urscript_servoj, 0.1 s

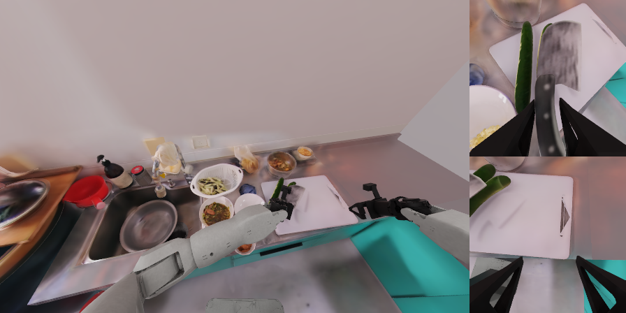R joints 29 -74 -5 101 -67 -39 4, 484 -529 351, 49 12 -86, 23 -97 0, 89. L joints 31 17 -67 -95 77 39 -49, 504 -177 308, 47 -39 -79, -49 -86 13, 39. Torso joints -205. Base. Camera 153 61 998, 72 1 -69, 1 -100 0
servoj([0.5008, -1.2909, -0.0878, 1.7698, -1.1674, -0.6879, 0.0618]) # right
rq_move(3) # right
servoj([0.5349, 0.2892, -1.1777, -1.6668, 1.3458, 0.6765, -0.8509]) # left
rq_move(144) # left
set_torso([-0.205])
set_base([0.000, 0.000, 0.0000])

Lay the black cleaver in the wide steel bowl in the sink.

servoj([0.5201, 0.3507, -1.1775, -1.7573, 1.3370, 0.6705, -0.8407]) # left
rq_move(255) # left
set_base([0.000, 0.000, -0.0004])
